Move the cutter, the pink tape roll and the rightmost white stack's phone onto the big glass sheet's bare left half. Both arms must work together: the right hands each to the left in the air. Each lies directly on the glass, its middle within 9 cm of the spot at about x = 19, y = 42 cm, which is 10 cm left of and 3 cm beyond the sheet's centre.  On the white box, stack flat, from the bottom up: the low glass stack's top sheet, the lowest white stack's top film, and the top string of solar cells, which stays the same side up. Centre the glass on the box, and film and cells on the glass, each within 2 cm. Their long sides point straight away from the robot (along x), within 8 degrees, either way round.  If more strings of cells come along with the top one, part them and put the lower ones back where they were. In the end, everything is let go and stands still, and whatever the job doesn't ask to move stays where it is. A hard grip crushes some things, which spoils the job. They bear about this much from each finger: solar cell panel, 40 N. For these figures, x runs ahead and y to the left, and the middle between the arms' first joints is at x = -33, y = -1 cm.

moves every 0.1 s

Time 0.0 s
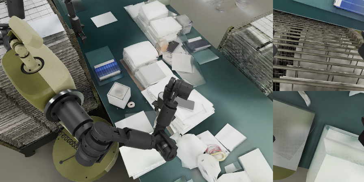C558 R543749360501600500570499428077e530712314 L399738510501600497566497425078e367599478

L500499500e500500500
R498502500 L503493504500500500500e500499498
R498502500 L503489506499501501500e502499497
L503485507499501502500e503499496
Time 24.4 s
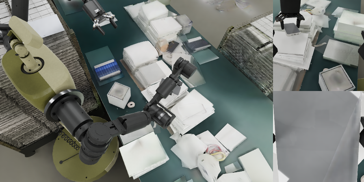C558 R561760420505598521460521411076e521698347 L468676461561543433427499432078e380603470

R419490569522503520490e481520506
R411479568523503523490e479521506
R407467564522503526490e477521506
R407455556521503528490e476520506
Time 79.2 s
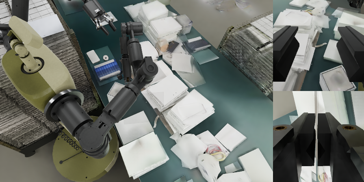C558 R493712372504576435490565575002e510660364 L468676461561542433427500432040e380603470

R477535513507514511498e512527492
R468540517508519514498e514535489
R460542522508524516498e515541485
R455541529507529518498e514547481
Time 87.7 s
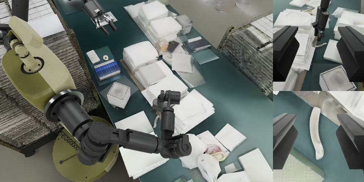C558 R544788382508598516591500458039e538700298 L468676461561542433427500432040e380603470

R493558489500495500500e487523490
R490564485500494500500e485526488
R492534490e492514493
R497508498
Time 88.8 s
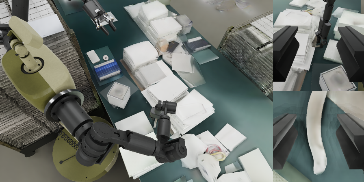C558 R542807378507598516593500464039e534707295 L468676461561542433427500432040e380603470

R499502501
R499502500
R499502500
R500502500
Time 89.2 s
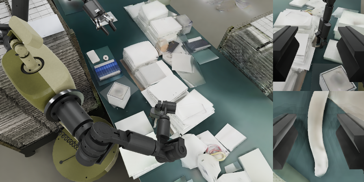C558 R541807378507598516593500464039e534707295 L468676461561542433427500432040e380603470

R500503500
hold
hold
R500502500
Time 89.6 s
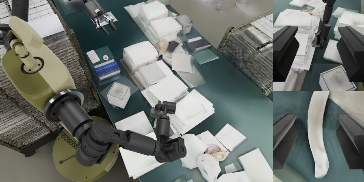C558 R541808378507598516593500464039e534708295 L468676461561542433427500432040e380603470

R500503500
hold
R500501500
R500502500
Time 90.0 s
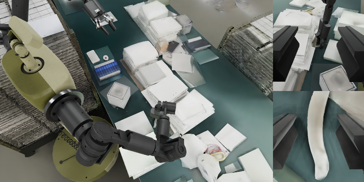C558 R541808378507598516593500464039e533708296 L468676461561542433427500432040e380603470

R500503500
hold
R500500500
hold
R499500500
R499499499
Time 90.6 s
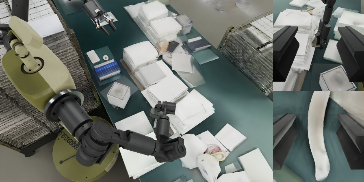C558 R541809378507598516593500464041e533708296 L468676461561542433427500432040e380603470

hold
hold
R500499500500500500460
R500497500500500500460
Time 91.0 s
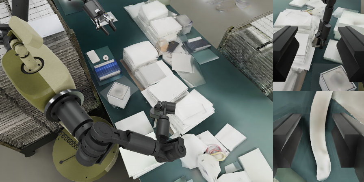C558 R541808379507598517593500464026e533708296 L468676461561542433427500432040e380603470

R500498500500500500470
R500499500500500500478
R500500500500500500478
R500500500500500500478
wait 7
R496483497
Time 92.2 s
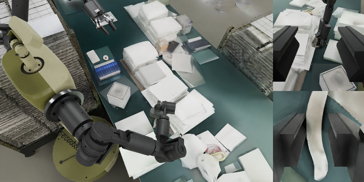C558 R540807378506598516593500464022e534707295 L468676461561542433427500432040e380603470

R492467494500501501490
R496456496499503505490
R498449498498506508490
R500445500498507509490
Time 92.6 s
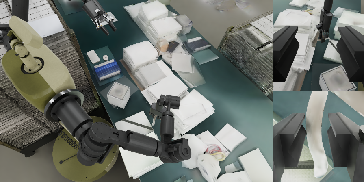C558 R538791376501599514591505460022e538701294 L468676461561542433427500432040e380603470

R500444500498507510490
R500444501498507510490
R500445502498507510490
R497450505498508511490
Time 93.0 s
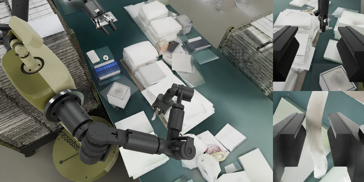C558 R538765376485598511584518448022e542691298 L468676461561542433427500432040e380603470

R494455508498509511490
R489463512497509512490
R486469517497509513490
R482475521497509514490
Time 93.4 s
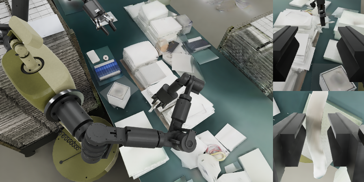C558 R533750382468594510570530436022e543686308 L468676461561542433427500432040e380603470

R480478524497510515490
R479480525497510515490
R480480525498510515490
R480480524498510515490
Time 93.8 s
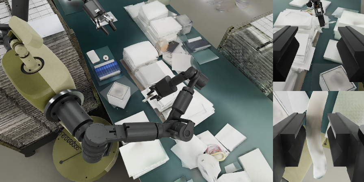C558 R525743391452587512554540426021e541685318 L468676461561542433427500432040e380603470

R480480524497510515490
R480480525497510515490
R480480525497510515490
R479480525497511515490
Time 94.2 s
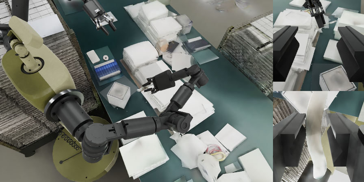C558 R516733402434573518528546416021e538684329 L468676461561542433427500432040e380603470

R479479525497511515490
R481480524497510515490
R481481524497510515490
R480480525497510515490
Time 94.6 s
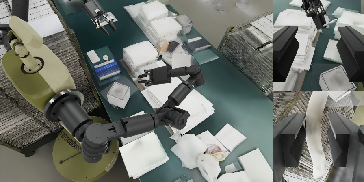C558 R507724412423558526504545411021e535686334 L468676461561542433427500432040e380603470

R480480525497510515490
R480480525497510515490
R481480524498510515490
R481480524498510514490
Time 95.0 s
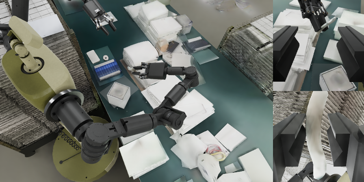C558 R499716423417542536480538410021e532692336 L468676461561542433427500432040e380603470

R481481524497511515490
R481481524497511515490
R481481524498510515490
R481480524498510515490
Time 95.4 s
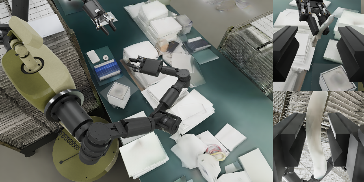C558 R491707433416525548458527413021e527701334 L468676461561542433427500432040e380603470

R481480525497511515490
R481481525497511515490
R481481524498510515490
R482481524498510514490
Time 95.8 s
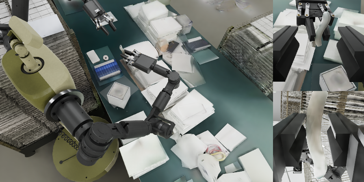C558 R483699444421509561440511420021e521712332 L468676461561542433427500432040e380603470

R482481524497511515490
R482481523497511515490
R481481524497511515490
R489489514499506508490
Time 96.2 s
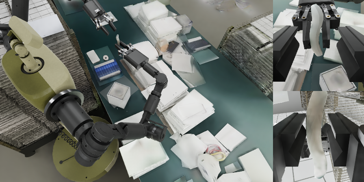C558 R475691453430497572429494430021e514720331 L468676461561542433427500432040e380603470

R498498504
hold
hold
hold
L508504491498500498500e505504500
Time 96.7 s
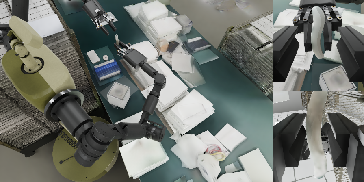C558 R474691454431496572428493431021e513721331 L468676461561542433427500432040e380603470

L522513476494500495500e514513501
L523516475494499495500e515515503
L511510487497499498500e507508501
L502502497
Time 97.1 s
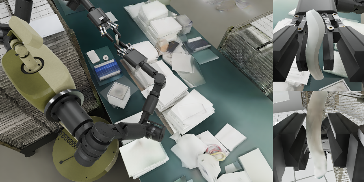C558 R474691454431496572428493431021e513721331 L475681452564534431427499432040e385607471

hold
hold
hold
L501500501500500500460
L502500501500500500460
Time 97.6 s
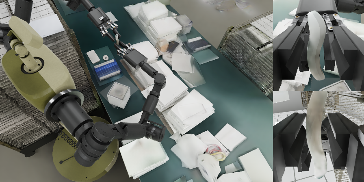C558 R475691454431496572428493431021e513721331 L476681453564534431427500432025e385607471

L501500501500500500471
L500500500499500500481
L500500500499500500481
L500500500500500500481
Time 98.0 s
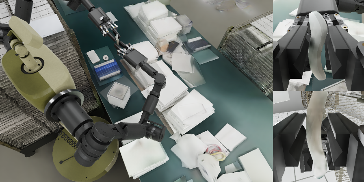C558 R475691454431496572428493431021e513721331 L476681453564534431427500432020e385608471

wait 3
R500500500500500500516
R500500500500500500516
R500500500500500500515
R500500500499500500507
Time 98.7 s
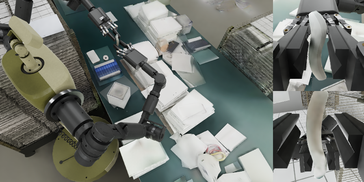C558 R475691454431496572428493431034e513721331 L476681453564534431427500432020e385608471

hold
hold
hold
R504501495
R508501491
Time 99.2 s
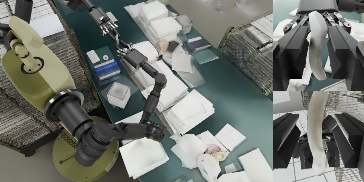C558 R476691453431497572428493431034e513721330 L476681453564534431427500432020e385608471

R509502491
R505501495
R515489484
R526476471
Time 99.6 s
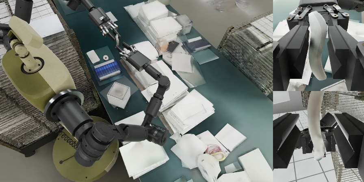C558 R481688447431496572428493431034e516721327 L476681453564534431427500432020e385608471

R519484481
R505496495
hold
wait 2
L500506502501500501490e501502501
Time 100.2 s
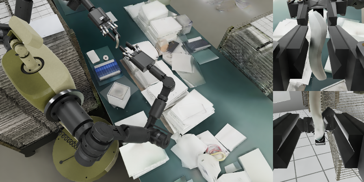C558 R485685444431496572428493431034e519719324 L476681453564534431427500432020e385608471

L498525508505501503490e503506505
L495550517511502506490e506512510
L490573526516503508490e508517515
L482591535521504510490e509523518
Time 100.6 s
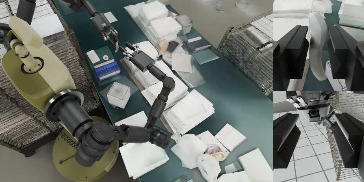C558 R485685444431496572428493431034e519719324 L473705462558552437424506435020e388614476

L473604544525507512490e510528520
L465611554528510513490e511534522
L457613563530512513490e510538523
L450610570531515513490e509541522
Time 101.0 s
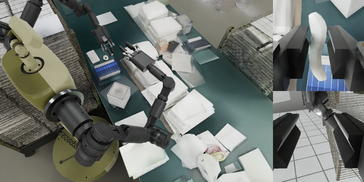C558 R485685444431496572428493431034e519719324 L459746482540581456415514450020e391626484

L446601573530518512490e508544520
L446591578530521512490e506545519
L449579577529522511490e503544517
L456565572526522509490e501541514
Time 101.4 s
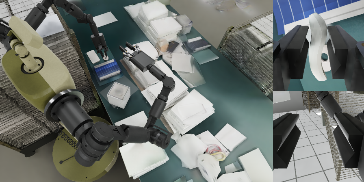C558 R485685444431497572428493431034e519719324 L435788519513599493401513490019e394646492

L462553565523521509490e500539511
L471541556520520507490e499534509
L478531544516518506490e498528506
L486520530511512504490e498520504
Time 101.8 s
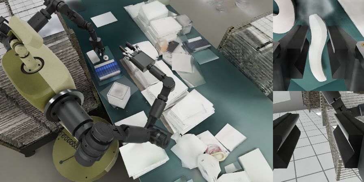C558 R485685444431497572428493431034e519719324 L424803539505599516402502518019e393658495

L492512516506507502490e499512502
L497504506502502501490e499505501
hold
hold
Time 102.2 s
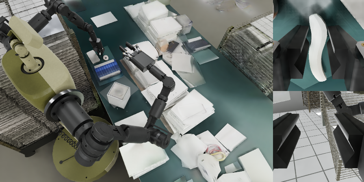C558 R485685444431497572428493431034e519719324 L422806544504598521403499524019e393661496

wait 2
L500501500
L500502500
hold
L500502500
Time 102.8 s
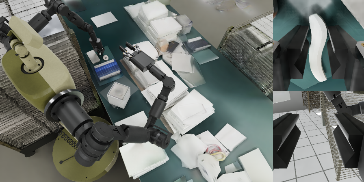C558 R485685444431497572428493431034e519719324 L422806544505598522403499525019e393662496

L500503500
L500503500
L500502500
L500502499
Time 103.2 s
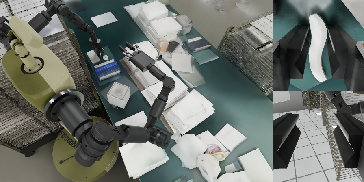C558 R485685444431497572428493431034e519719324 L422807544504598522403499525019e393663496

hold
L500502500
L500503500
L500502500
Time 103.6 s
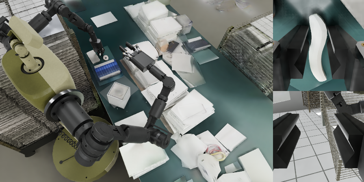C558 R485685444431497572428493431034e519719324 L422807544504598521403499525019e393663496

hold
hold
L500499500
L500498499
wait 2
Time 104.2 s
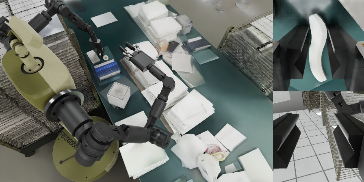C558 R485685444431497572428493431034e519719324 L422807544504598521403499525019e393663496

hold
L500500500500500500516
L500500500500500500516
L500500500500500500515
L500500500500500500506
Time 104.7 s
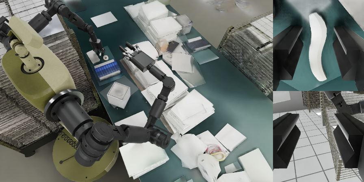C558 R485685444431497572428493431034e519719324 L422807544504598521403499525032e393662496

hold
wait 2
L500485500
L500470500
L500461501500500500492
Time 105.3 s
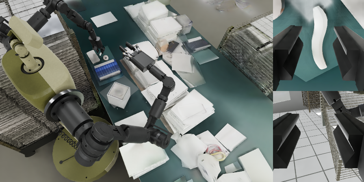C558 R485685444431497572428493431034e519719324 L422799543505598521403499524032e393656496

L501459501500500500491
L501475501500500500493
L501493501
hold
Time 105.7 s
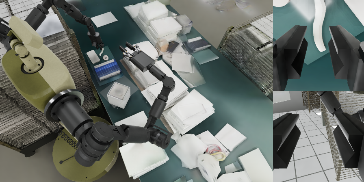C558 R485685444431497572428493431034e519719324 L422791544505598521403500524023e392648495

hold
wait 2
R499502500501500499500e500500501
R497506501501500496500e500499501
R494511502502499492500e501498501
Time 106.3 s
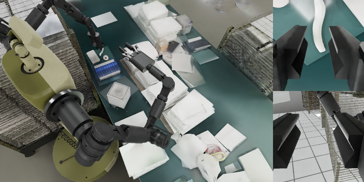C558 R484687444431499572428497431034e519719324 L422791544505598521403499524023e392648495

R492517503503499488500e502497501
R490522503503499484500e503497500
R489528503504499480500e503497499
R489532502506497477500e504496499
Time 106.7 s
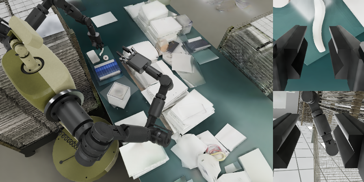C558 R479698445430512571432521430034e520718324 L422791544505598521403499524023e392648495

R489536501507496475500e504495499
R490540501507495472500e504495499
R492543499507494469500e505495499
R496545498508492467500e506494499
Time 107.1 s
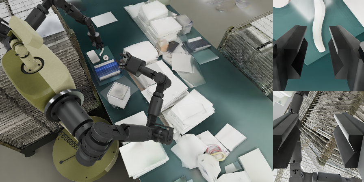C558 R475713445434531568451550429034e522716324 L422791544505598521403499524023e392648495

R499547497509490466500e506494498
R503547495510488465500e506494498
R507545494509487465500e506493498
R511545493509485463500e506492498
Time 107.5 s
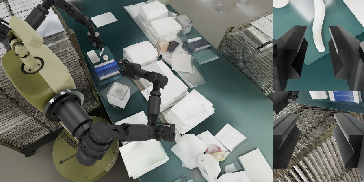C558 R477735443447556563505577436034e525713323 L422791544505598521403499524023e392648495

R515543492509483462500e506492498
R519541491508482463500e507492498
R522537491508480463500e507492498
R525534492507479463500e506492498
